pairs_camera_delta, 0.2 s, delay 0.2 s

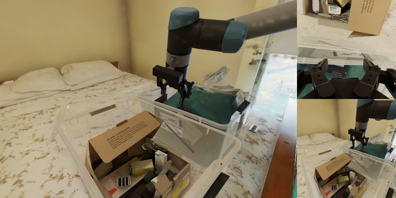R 96 -7 573, 1 73 68, -82 -38 42, 71. Camera 561, -1 -91 -42

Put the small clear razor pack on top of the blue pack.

position x=-62 y=+81 z=-157 rotation rx=+5.0 ry=-29.2 rz=-20.2
